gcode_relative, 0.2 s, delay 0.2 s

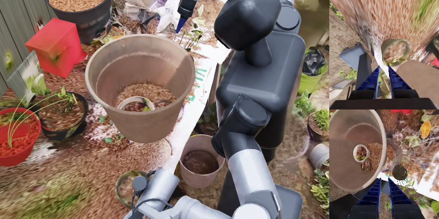R 351 -225 326, 27 38 -88, 29 -91 -30, 22. L 203 363 139, 27 -25 -93, 90 -27 34, 27. Camera -43 785 1269, 24 -55 -80, -92 -40 -1

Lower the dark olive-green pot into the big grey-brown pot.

T1 G91 G1 X0.0 Y0.0 Z0.0 A0.0 B0.0 C0.0 S22.3
T2 G91 G1 X0.1 Y-0.4 Z-4.8 A0.0 B0.0 C0.0 S27.5
